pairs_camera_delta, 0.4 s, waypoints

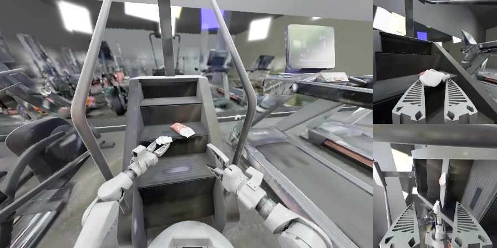R 111 158 509, -50 -36 79, 5 90 44, 118. L -147 118 669, 44 -46 77, 90 21 -38, 68. Base. Head 0 30. Camera 1288, 0 -87 -50

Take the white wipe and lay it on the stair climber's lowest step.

R: position x=+0 y=+0 z=+0 grip=-1 | L: position x=+21 y=+11 z=-34 rotation rx=+0.1 ry=+4.6 rz=+3.5 grip=-1 | base forward=+0 left=+0 turn_left=+0.0
